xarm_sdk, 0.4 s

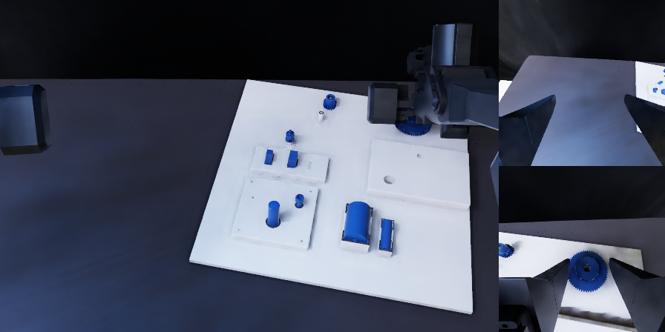R 568 -326 48, 70 -10 -71, -13 -99 0, 49. L 350 253 290, 77 1 -63, 1 -100 -1, 86. Camera -103 4 723, 64 -5 -76, -8 -100 0
right.set_servo_cartesian([568.5, -326.5, 47.7, 179.7, -44.7, -7.5])
right.set_gripper_position(486)
left.set_servo_cartesian([350.0, 252.6, 289.9, -179.2, -50.7, -0.1])
left.set_gripper_position(846)

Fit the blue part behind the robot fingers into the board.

right.set_servo_cartesian([567.6, -322.7, 40.1, 179.7, -44.7, -7.5])
right.set_gripper_position(484)
left.set_servo_cartesian([350.0, 252.6, 290.0, -179.1, -50.8, -0.3])
